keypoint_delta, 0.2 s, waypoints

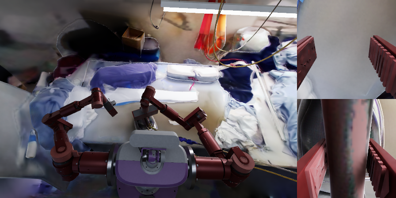R 6 1066 451, 2 99 12, 94 -6 33, 32. L -233 1050 496, 11 99 8, 63 -1 -77, 49. Camera 1179, 2 87 49, 100 -3 0

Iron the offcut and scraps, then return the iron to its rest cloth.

R500469500530498511470502490 L500500500503500496497500503
